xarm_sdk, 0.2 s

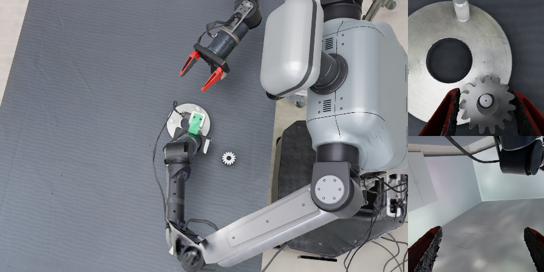R 337 -52 297, 54 82 -16, -78 57 25, 68. L 329 28 37, -12 -49 -86, -97 23 0, 42. Camera 263 444 1408, 3 -29 -96, -99 -11 0
right.set_servo_cartesian([337.3, -52.0, 296.8, 121.3, 72.6, 176.7])
right.set_gripper_position(636)
left.set_servo_cartesian([328.9, 27.6, 36.9, 179.7, -30.2, -102.9])
left.set_gripper_position(396)

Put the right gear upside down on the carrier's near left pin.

right.set_servo_cartesian([337.4, -52.0, 296.7, 121.3, 72.7, 176.8])
right.set_gripper_position(635)
left.set_servo_cartesian([328.0, 27.0, 33.0, 179.7, -30.2, -102.9])
left.set_gripper_position(256)
